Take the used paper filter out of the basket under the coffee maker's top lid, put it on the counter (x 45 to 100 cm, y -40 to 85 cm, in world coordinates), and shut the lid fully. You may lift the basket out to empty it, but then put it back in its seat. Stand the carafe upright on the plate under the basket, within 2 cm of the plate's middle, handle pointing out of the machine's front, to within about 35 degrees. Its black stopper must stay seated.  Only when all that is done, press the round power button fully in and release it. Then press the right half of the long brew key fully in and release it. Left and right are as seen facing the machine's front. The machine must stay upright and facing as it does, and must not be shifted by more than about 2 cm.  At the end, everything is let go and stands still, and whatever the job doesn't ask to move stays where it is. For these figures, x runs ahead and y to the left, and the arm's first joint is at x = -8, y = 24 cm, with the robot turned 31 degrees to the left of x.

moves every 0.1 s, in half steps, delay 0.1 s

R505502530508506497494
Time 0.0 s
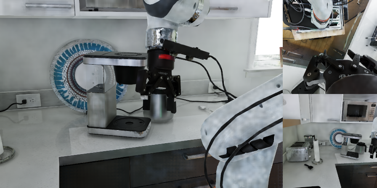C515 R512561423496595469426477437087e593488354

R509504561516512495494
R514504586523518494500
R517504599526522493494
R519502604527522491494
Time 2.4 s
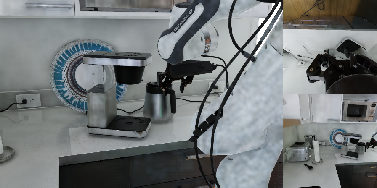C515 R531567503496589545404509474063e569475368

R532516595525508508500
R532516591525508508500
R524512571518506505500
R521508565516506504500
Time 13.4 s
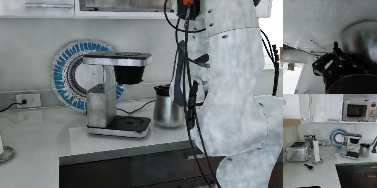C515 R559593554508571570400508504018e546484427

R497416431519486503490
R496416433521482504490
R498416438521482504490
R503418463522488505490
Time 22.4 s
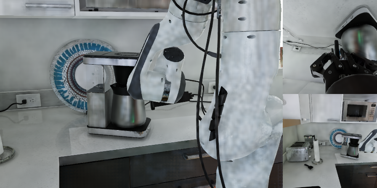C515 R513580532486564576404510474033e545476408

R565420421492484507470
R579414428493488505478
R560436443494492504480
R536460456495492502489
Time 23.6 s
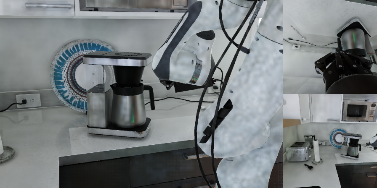C515 R526565519477566572407507464000e567472382

hold
hold
hold
Re501500503
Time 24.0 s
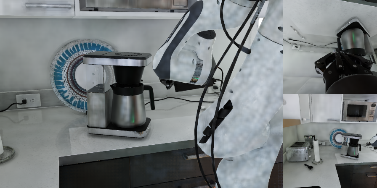C515 R526565519477566572407507464000e567473382

R505502503e503500504
R512502504498500499500e505500503
R518504505496498498500e508502502
R524504506496496495500e511502501
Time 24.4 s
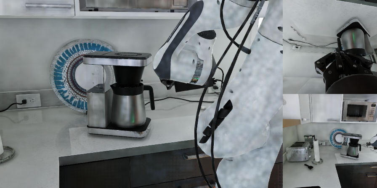C515 R527565519477566571407506464000e567473381

R528502507496494495500e516502499
R527500509493490496500e518502500
R525500508492488498500e521504502
R516500508493484501500e523504503
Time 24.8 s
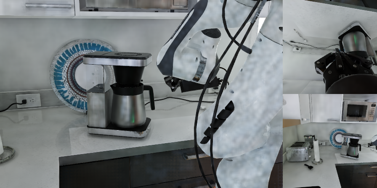C515 R532567518477570568407506463000e569473381

R510500507494482504500e525504504
R504500505495478506500e527504505
R498498504496476507500e529506506
R489494503499474511500e530506507
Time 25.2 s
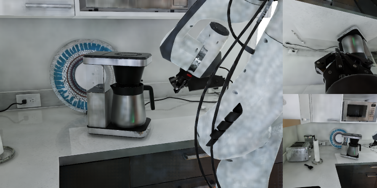C515 R535569517471573562410502456000e573474380

R482488504503472515500e532508507
R473482504506470519500e532508507
R467472508511470522500e534508508
R462464512517470524500e533508510
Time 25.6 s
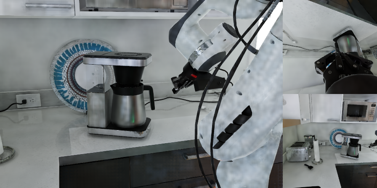C515 R532568516457570557417495444000e577475380

R459454515523472525500e533510510
R457448518527474527500e532510512
R459440524529476526500e531510514
R461434527532480525500e530510515
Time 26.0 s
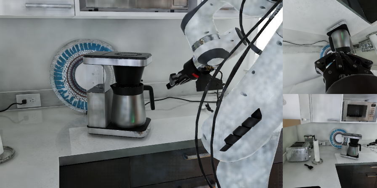C515 R526563516439558554428489431000e582476380

R468430531535484524500e530510515
R472428533537490524500e528510516
R479430536536494521500e525508517
R484432535535496520500e523508516
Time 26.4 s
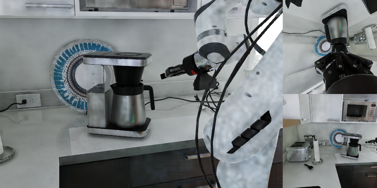C515 R520552518426539555437490423000e586477381

R491438536532498516500e520508517
R496446534529502513500e518506518
R501456534526504511500e514506516
R501466530521504506500e510504516
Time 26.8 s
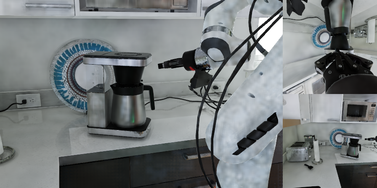C515 R517542521422522558440495420000e589479381

R503480524514504503500e506502514
R504492522509504500500e503500515
R503500520505506498500
R504504518504506497500
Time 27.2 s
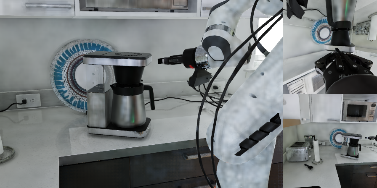C515 R517538522421516559440498420000e590479382

R504506518502506496500
R505506516502504496500
R505508516502504496500
R504508513500504496500
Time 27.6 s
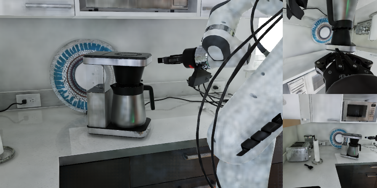C515 R517538523421514559440499420000e590479382

R503510511500504496500
R502508505
R500506504
R501504503
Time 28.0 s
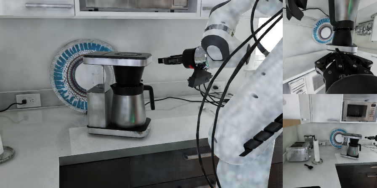C515 R518538524422515561439500421000e591479383

hold
hold
hold
hold
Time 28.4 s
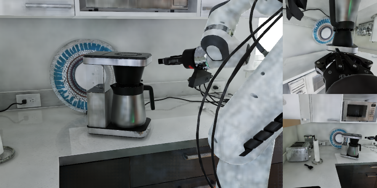C515 R518539525422516561438500421000e590479384

hold
R483506507494500495500
R465512516490500488500
R452514518488500487500
R447514520488500487500
R458508517490500493500
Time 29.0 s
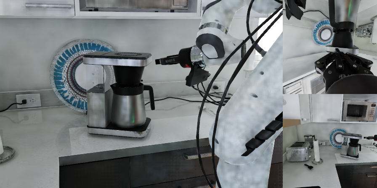C515 R514539526423520561438501421000e588478386

R470502514493500496500
R486492511
R496484507
R495476502
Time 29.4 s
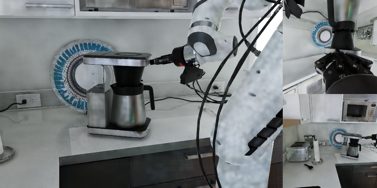C515 R509540528424524560439502421000e583476388

R494470499
R493462496
R492454494
R488442492
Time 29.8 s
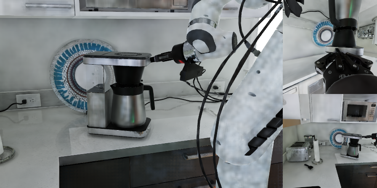C515 R510537529425525561437501422000e583476388

R486434488
R477416488
R471404490
R458390494496498500500
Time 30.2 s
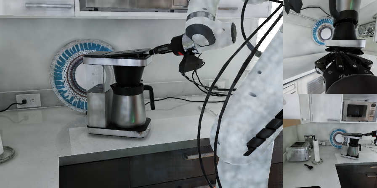C515 R508528530424525561438501422000e584476386

R452382498495498497500
R437384504494500495500
R426390509492500494500
R413410516491502491500
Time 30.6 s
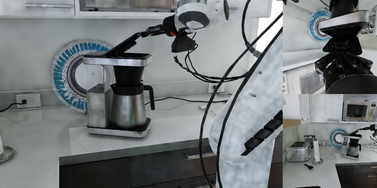C515 R499510529424526559439501421000e582476385

R402428524488502489500
R401454530488502487500
R408474536488504487500
R424490535489504490500
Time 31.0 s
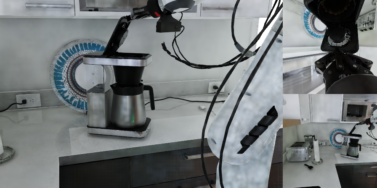C515 R484496530424530558440501420000e574474386

R438500533491504491500
R451504531493504492500
R461506527492504494500
R473508522494504495500
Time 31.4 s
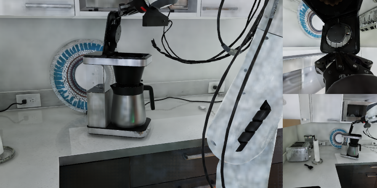C515 R473493533425533558439501421000e565472391

R478508520494502495500
R483510516494502495500
R486510515494502495500
R485512512494502495500
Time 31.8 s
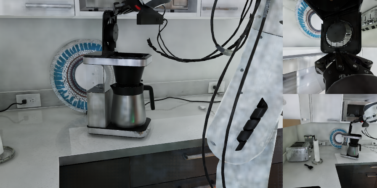C515 R468493534426534558439501421000e561472393

R486514513494502495500
R486514513494502495500
R489514512496502495500
R496514512496502495500
